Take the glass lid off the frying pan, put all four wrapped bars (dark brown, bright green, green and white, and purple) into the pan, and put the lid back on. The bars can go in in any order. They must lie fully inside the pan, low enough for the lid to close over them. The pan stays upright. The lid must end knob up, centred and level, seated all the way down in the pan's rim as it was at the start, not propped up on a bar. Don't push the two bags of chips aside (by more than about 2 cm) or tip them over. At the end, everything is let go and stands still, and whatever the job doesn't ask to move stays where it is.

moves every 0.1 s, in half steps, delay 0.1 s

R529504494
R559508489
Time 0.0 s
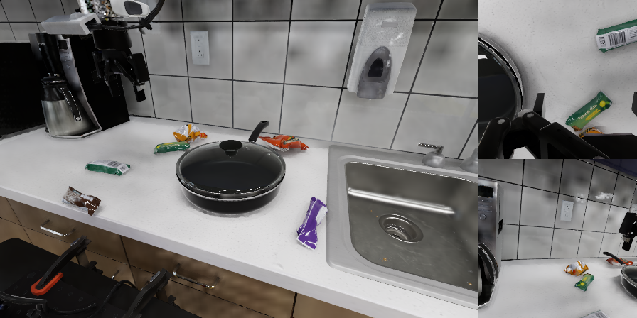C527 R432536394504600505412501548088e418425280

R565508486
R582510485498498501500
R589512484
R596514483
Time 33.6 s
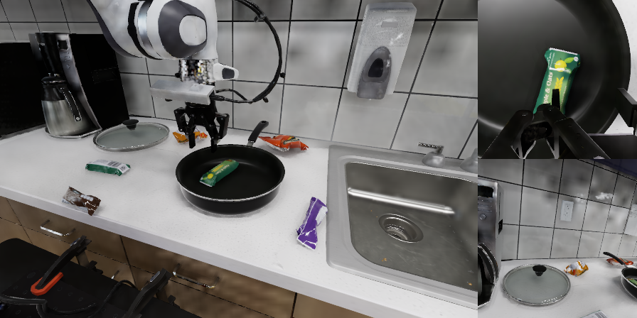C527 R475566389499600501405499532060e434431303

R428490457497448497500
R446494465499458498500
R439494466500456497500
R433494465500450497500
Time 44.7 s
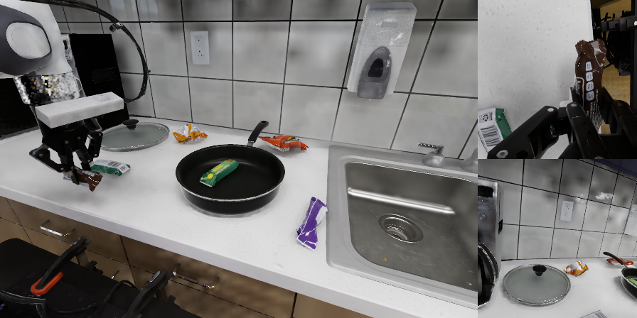C527 R416569360502600500454501411024e417426274

R593474507
R600480509500500503490
R580486510
R583490513500500503490
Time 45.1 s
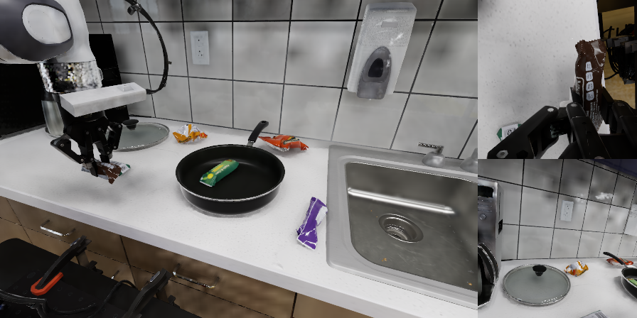C527 R426565360501600500451500413024e418426270

R588492513
R601494516500500503490
R584498515
R587502515
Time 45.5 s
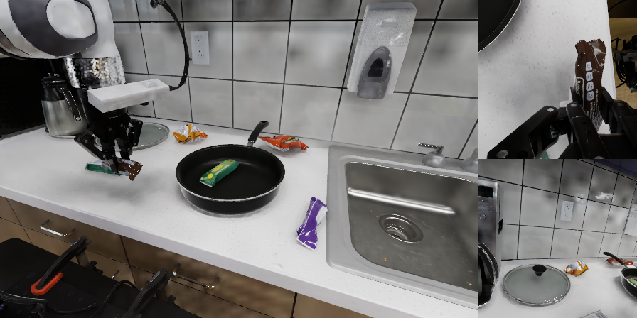C527 R438563361500600501450501414024e419426270

R592506515497500500490
R604508516
R587510515
R590510515497498503490
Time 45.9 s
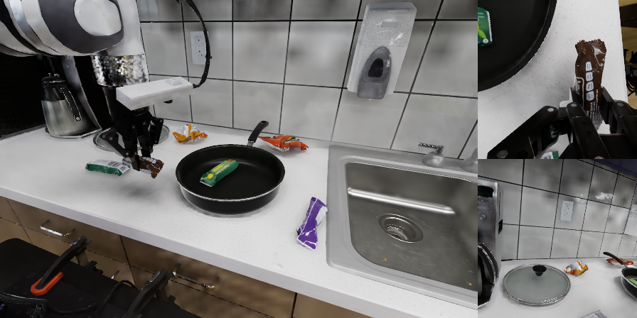C527 R449563362501600501448501415024e421425273

R595510515497500503490
R609510516
R591510514
R594514514497498500490
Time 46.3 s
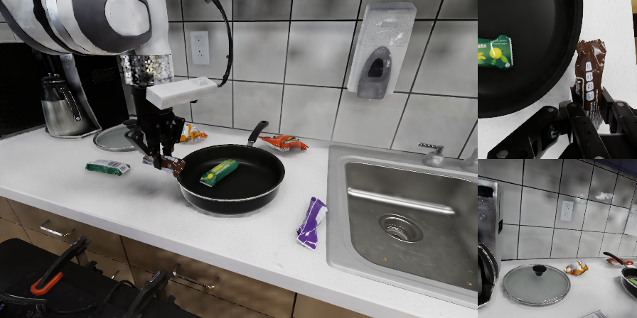C527 R462562364500600501446501416024e424425278

R597516514497498500490
R607516513497500500490
R611528512
R608540512497500500490
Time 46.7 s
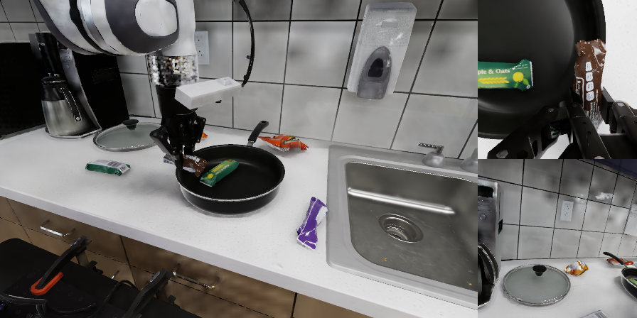C527 R471563365500600501445501417024e427426283

R587564512
R569580512
R549572513
R535572512
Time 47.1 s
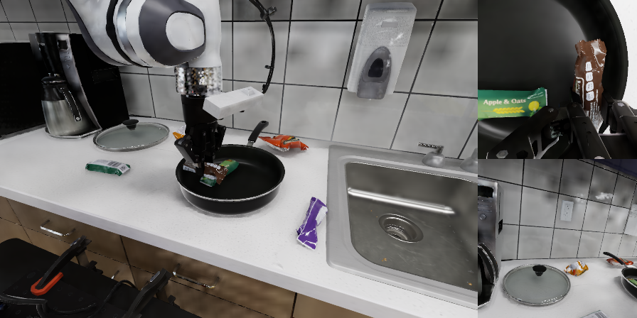C527 R481569365500600499444499417024e431427291

R527564513
R525560513
R523554512
R520548511
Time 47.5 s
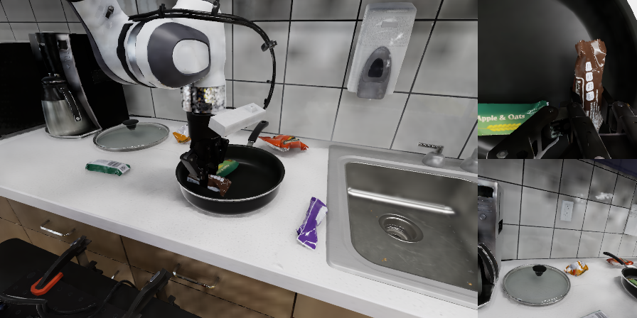C527 R483577365500600498444498417024e435429299

R520542511
R518538511
R518536511
R518536511
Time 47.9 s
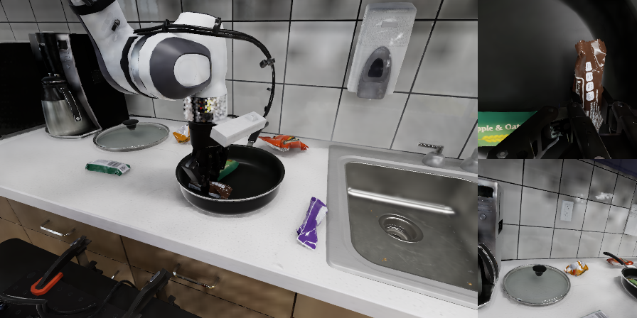C527 R483580365500600498444498417024e436431302

R518536511
R519530510
R519524510
R519520510
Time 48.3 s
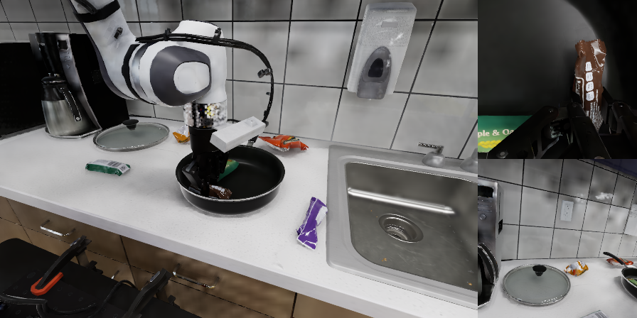C527 R483583366500600498445498417024e437432304

R518516508
R518516508
R517514504
R513512502
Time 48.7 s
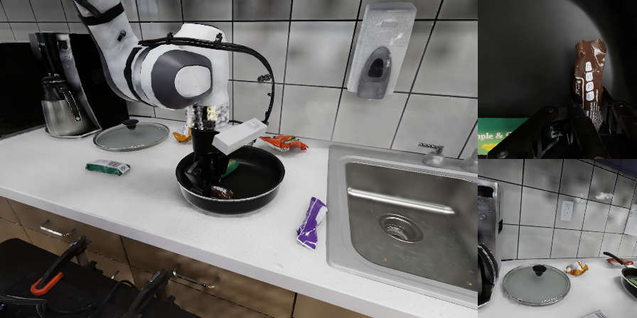C527 R484584366500600499445499417024e438432306

R507506502
hold
hold
hold
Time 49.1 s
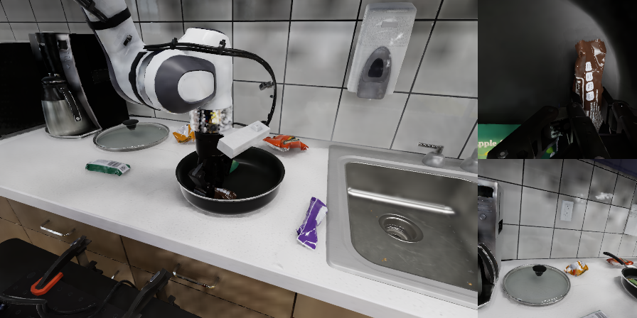C527 R486585367500600500445500416024e439433307

hold
hold
R497500500500502500519
R499500498500502500519
R497500500500502500519
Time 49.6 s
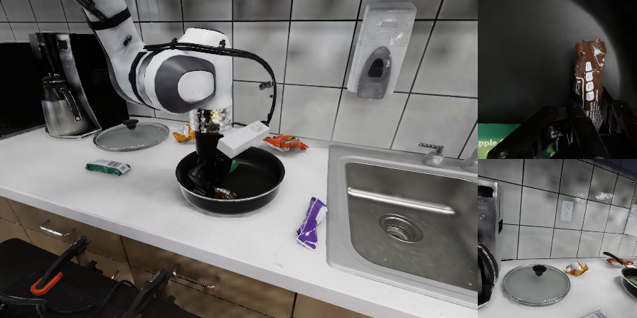C527 R485585367500600500445500416031e439433307

R499500498500502500512
R499500498
R499500498
R499500498
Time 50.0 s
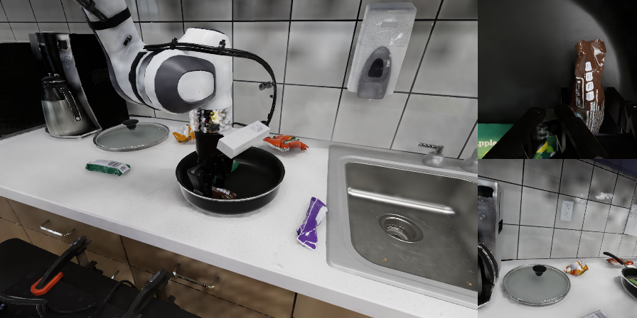C527 R485585367500600500445500417043e439433307

R499500498
R499500498
R499500498
R499500498
R499500498
R499462498
R499424498
R492400499500498500500
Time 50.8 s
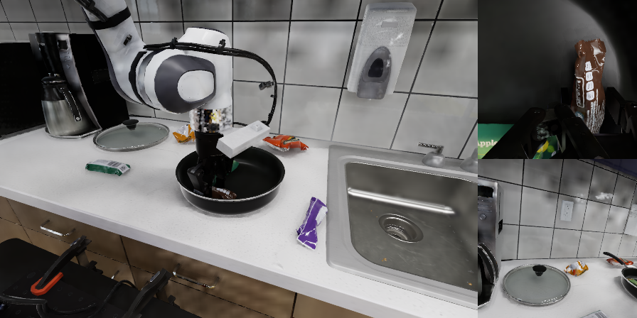C527 R486584367500600500444500417043e438433306

R486386496498494501500
R466396500497490500500
R449412505497488500500
R425440512494488500500
